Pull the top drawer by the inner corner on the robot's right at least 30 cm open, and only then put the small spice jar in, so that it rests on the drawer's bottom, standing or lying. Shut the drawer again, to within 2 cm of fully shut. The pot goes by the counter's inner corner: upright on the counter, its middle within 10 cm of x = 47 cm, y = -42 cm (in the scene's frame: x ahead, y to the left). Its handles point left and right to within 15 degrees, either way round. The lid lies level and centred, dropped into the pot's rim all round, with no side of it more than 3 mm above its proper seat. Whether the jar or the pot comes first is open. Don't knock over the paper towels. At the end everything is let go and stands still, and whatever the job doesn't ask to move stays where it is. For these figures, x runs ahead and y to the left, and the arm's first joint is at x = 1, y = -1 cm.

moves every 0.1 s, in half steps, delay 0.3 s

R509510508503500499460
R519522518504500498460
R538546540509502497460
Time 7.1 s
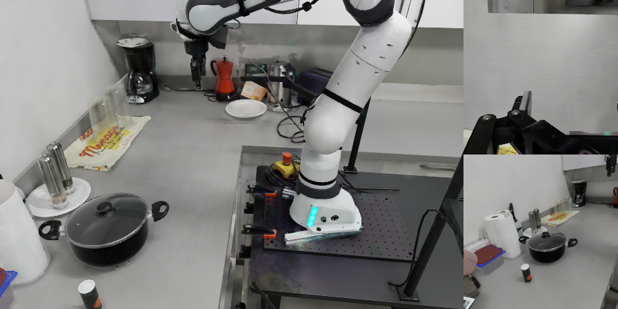C532 R475606525508598517492518402088e579525463

R555564558513504494460
R577588580518504495460
R592604590522506493464
R602616596523506494473
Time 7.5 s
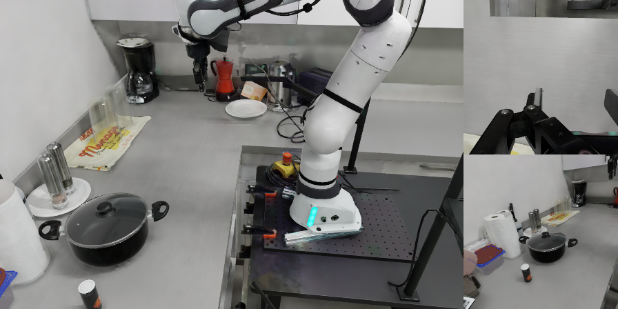C532 R480613530511597520493521403053e579525463

R606622597524506492483
R604624596524506492492
R602624596524506492500
R601626598523506491500
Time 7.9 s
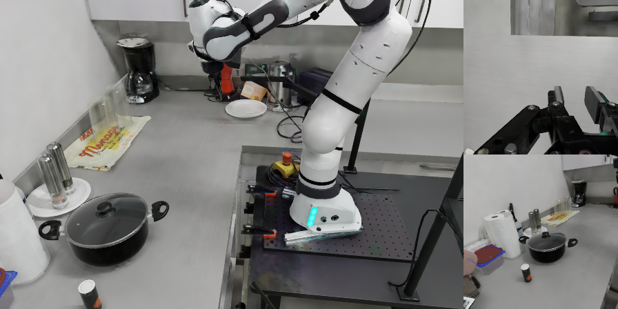C532 R495630544516594531492533406021e578525463

R601626598523506491500
R599628597523508491500
R599630597521508490500
R599632590518510491500
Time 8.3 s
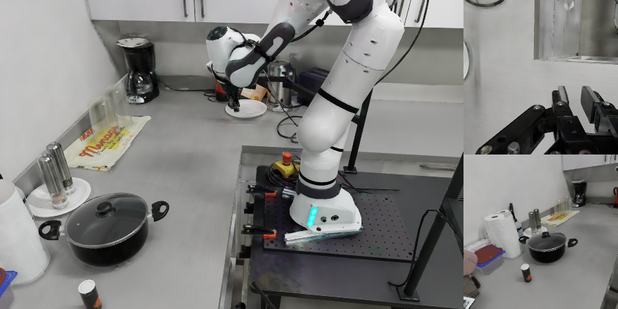C532 R512648559522588543492545411022e570525468

R602636585515512488500
R603636580513516487500
R604636579513518484500
R605638570511522483500
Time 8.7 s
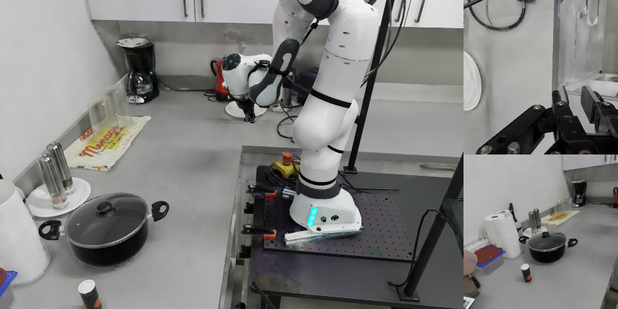C532 R527664569528582549491553416022e560527478

R607640564508522484500
R610642554507524483500
R613642546504526483500
R617640541502528482500
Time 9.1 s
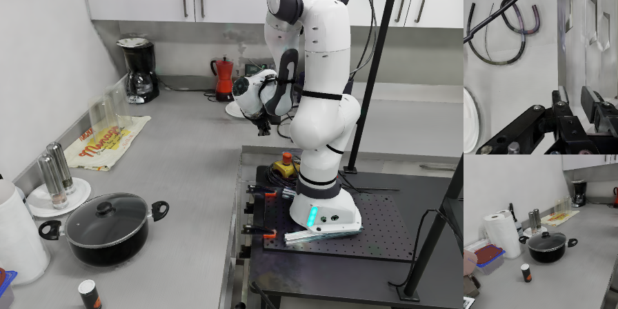C532 R544682576541576550488559420022e546535494

R619640538502528482500
R608626536502526482500
R599616535504524483500
R573590532504518486500
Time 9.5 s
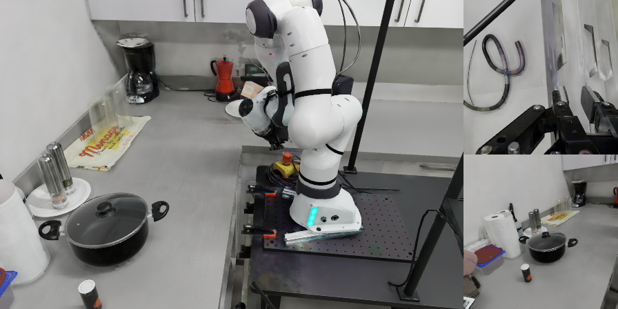C532 R562701579555572543482560422022e535549510

R553568528505514489500
R529540524506508494500
R513520521505506496500
R505506518506504499500
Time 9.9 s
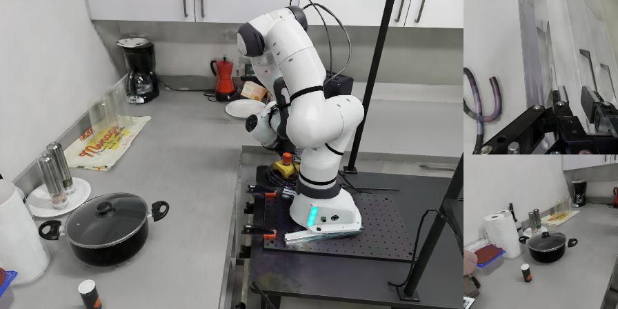C532 R575716581564568537480561423022e530562521

R503500514504504501500
R502498511
R503498509
R503498509
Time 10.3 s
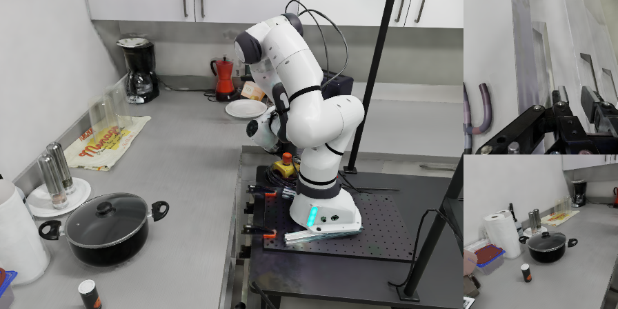C532 R577719582565567537480562424022e529567523

R501500506
hold
hold
hold
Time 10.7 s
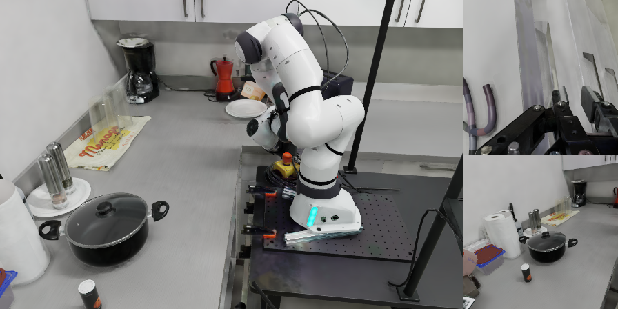C532 R577718584565566537478563425022e529567523

hold
hold
hold
R517506504508500498500
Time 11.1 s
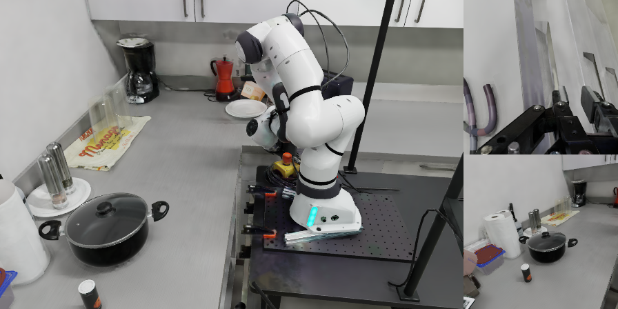C532 R577718584565566537478563425022e530568524

R532512507518500498500
R551526517527498496500
R563536525532498495500
R561538535532498495500
R553536543531496497500
R535532545524496497500
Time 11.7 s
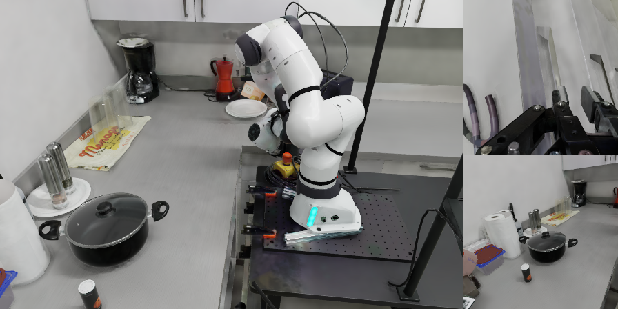C532 R582720585567561543478571433022e529571525

R519526547518494498500
R509522540510494499500
R505520532506494499500
R504520522
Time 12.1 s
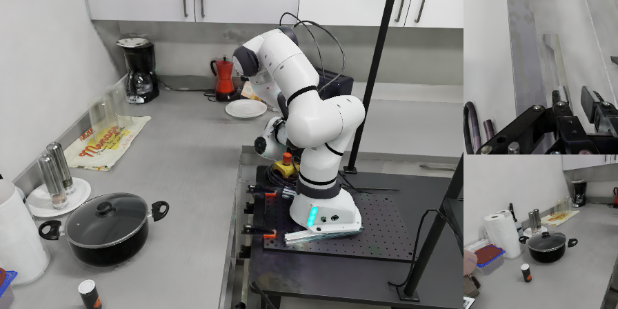C532 R589725590569553550479580444022e527580529

R504520515
R503520507497496501500
R503518502
R501514496489498502500
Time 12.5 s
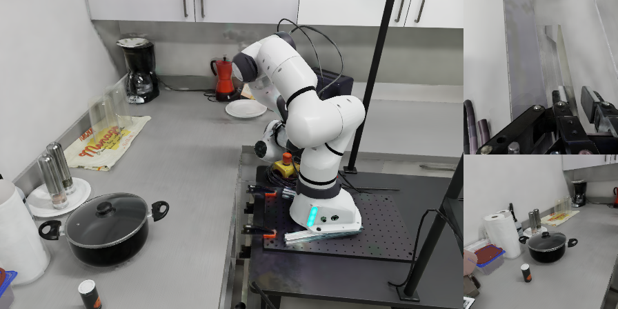C532 R589728592568551552480582446022e527584530

R501514488483498503500
R498512477472498506500
R499512466461498505500
R497510455448498509500
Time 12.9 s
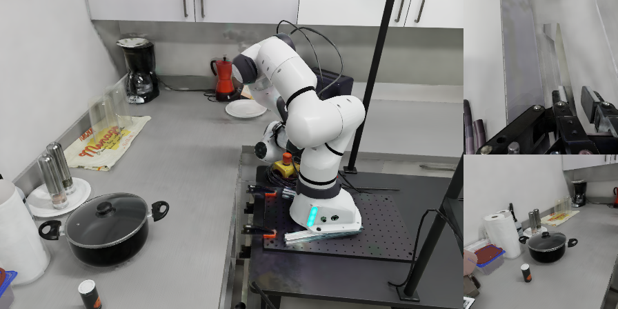C532 R589728592568551552480582445022e527584530

R496508445443500510500
R494508433439500512500
R493506423439500512500
R493506413439500512500
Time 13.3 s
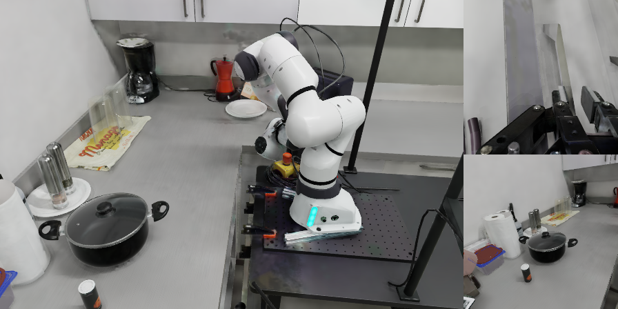C532 R589728590568559543481572433022e530581530

R492506403439500512500
R490506395443500513500
R490504392448500513500
R490504392453500512500
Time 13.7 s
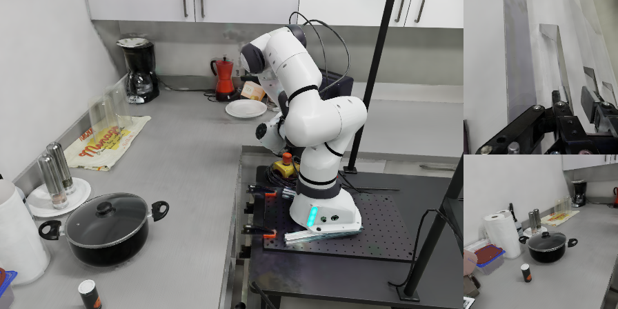C532 R588728585567570524479549416022e536575531

R491504398459500511500
R492500411467500509500
R493496423476500508500
R478472440482500505500
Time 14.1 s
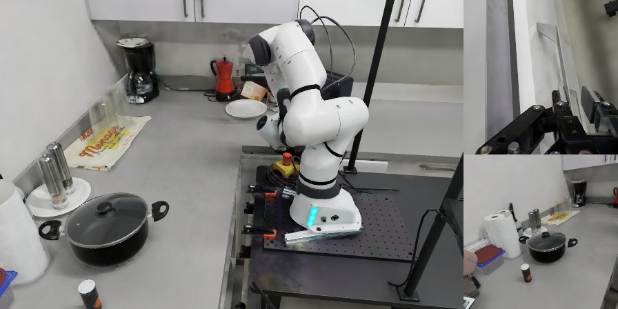C532 R588728576564576510477532408022e541571531

R462450453488500504500
R438436471492498509500
R421426486495494511500
R414422496496492514500
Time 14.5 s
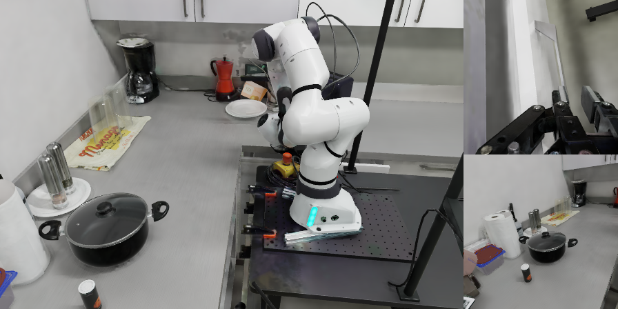C532 R585726571563577505475525406022e543567529

R440436496496492509500
R438446502498490513500
R433456506499490516500
R419462513500488522500
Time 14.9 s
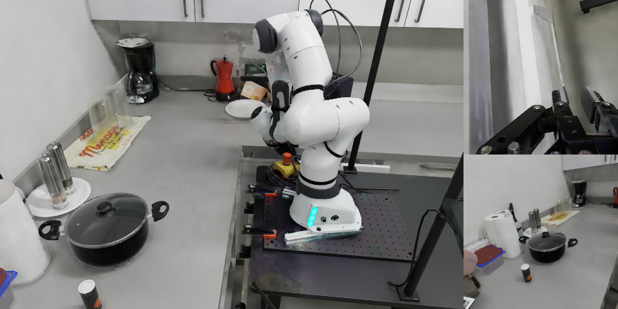C532 R574720572559581505475524406022e544561526

R434470509499490519500
R432472512498488521500
R427474516499486523500
R414474522501486527500
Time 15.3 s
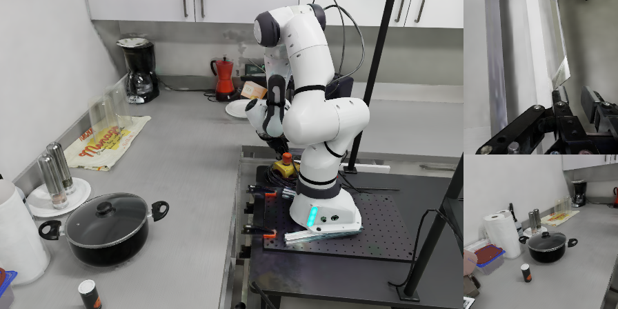C532 R563715575552585508477523405022e544556522

R433476518501488520500
R431478521503486521500
R423482526503484524500
R411484530503484528500
